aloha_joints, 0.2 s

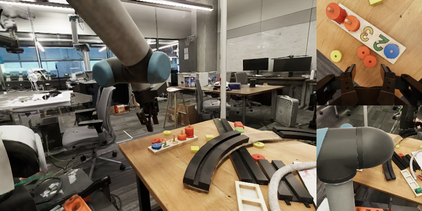R joints -162 -72 114 -146 -93 79, 512 294 88, 24 2 -97, -85 -48 -22, 47. Camera 162 -228 302, 58 79 -22, 80 -60 -5
[-2.827, -1.257, 1.992, -2.550, -1.624, 1.378, 0.56]

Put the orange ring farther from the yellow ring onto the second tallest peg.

[-2.814, -1.270, 2.024, -2.586, -1.628, 1.450, 0.56]
